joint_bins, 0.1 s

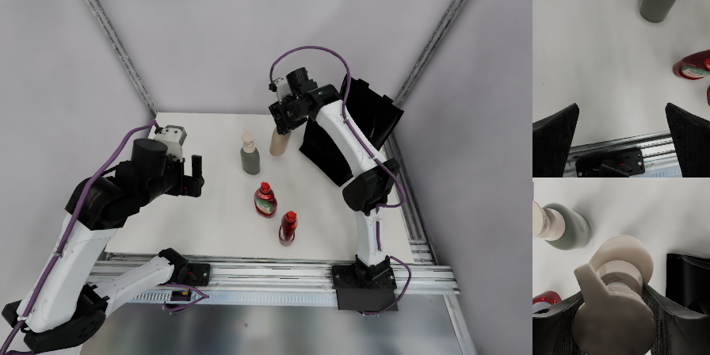R joints 29 124 135 -61 -7 -8, 454 -40 246, 50 40 -77, 63 -78 0, 48. L joints -31 53 80 -68 -17 -13, 199 235 323, 76 -13 -63, -18 -98 -1, 86. Camera -119 11 855, 51 1 -86, 2 -100 0

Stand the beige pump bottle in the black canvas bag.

128 129 128 128 128 128 15 128 128 128 128 128 128 255
